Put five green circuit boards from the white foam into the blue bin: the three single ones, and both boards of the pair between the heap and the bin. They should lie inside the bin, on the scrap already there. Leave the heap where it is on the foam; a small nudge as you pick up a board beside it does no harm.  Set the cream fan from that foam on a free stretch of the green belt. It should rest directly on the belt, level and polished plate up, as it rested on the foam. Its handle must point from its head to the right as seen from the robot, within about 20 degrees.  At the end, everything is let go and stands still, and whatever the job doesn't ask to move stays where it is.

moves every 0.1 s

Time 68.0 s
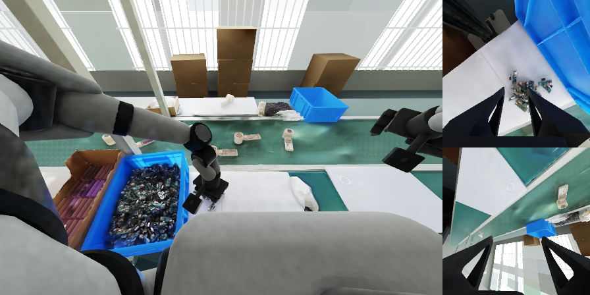C546 R624565318542581541430500572089e615561222 L490622301491599486416500554041e435516290

L504512498500502501500
L503509501
L502508501
L500506501501501501500
L499505501
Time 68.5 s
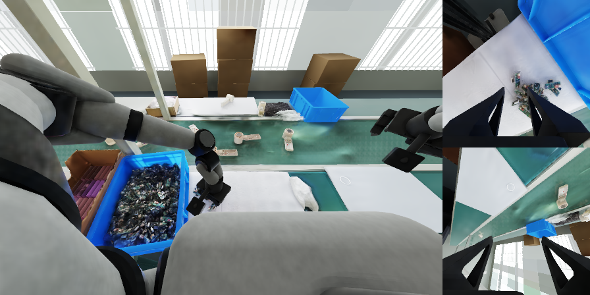C546 R624565318542581541430500572089e615561222 L492626301491599486417500556041e436520292

L500504500500501501500
L500505500
L500505500
L500503500500501501500
hold
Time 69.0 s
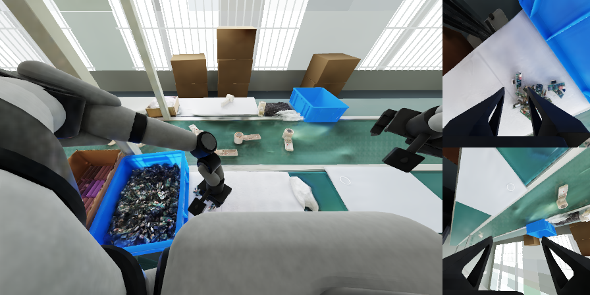C546 R624565318542581541430500572089e615561222 L493628301490599486418500557041e437522294

hold
L498499501
L498499501
L498500501
hold
hold
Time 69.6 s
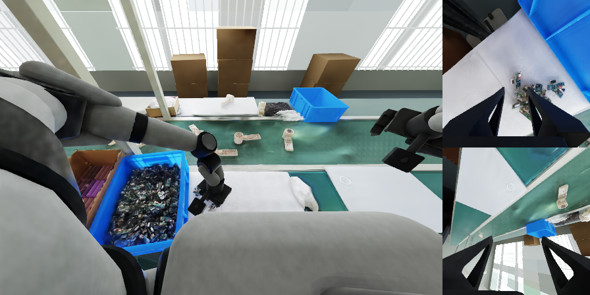C546 R624565318542581541430500572089e615561222 L493628301490599486418499557041e437522294

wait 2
L499505498
L499511498
L499513497
L501510498
L502507498
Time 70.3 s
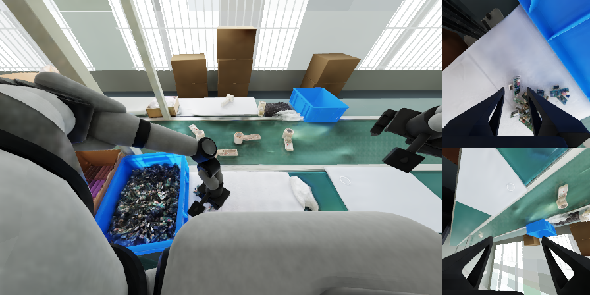C546 R624565318542581541430500572089e615561222 L491633301489598487418498557041e438525295

L502505498
L502504498
L501504499
L501504499
L502505498
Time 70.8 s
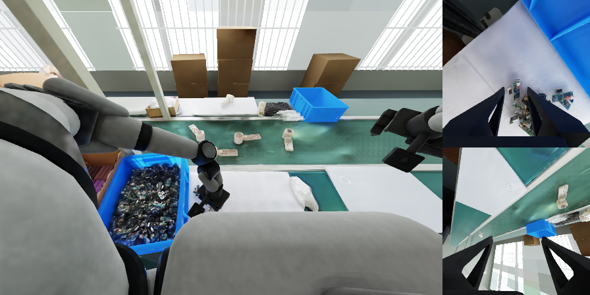C546 R624565318542581541430500572089e615561222 L491636300488598487418498558041e438527295

L503503499
L503501499500500498495
L503499499500500498495
L503498499500499498492
L502499499500499499492
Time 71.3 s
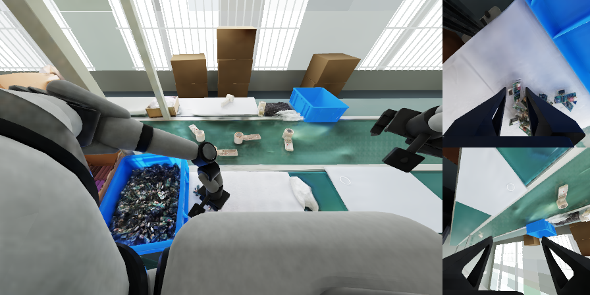C546 R624565318542581541430500572089e615561222 L491637301489599487418498558032e438528295

L502499499499500499492
L501499499499500499492
L501498498499500499492
L501498499500500499492
L501498499500500500492
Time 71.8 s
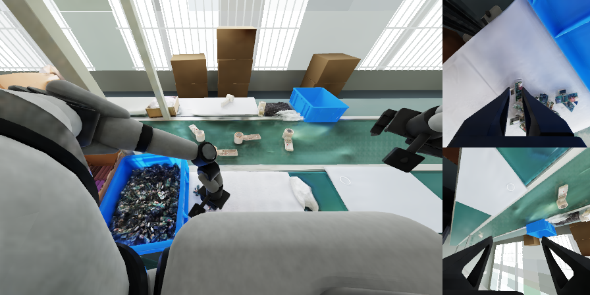C546 R624565318542581541430500572089e615561222 L492637301490599487418499557022e438528295

L500499499500500500495
L500499499500500500495
L500499499500500500506
hold
hold
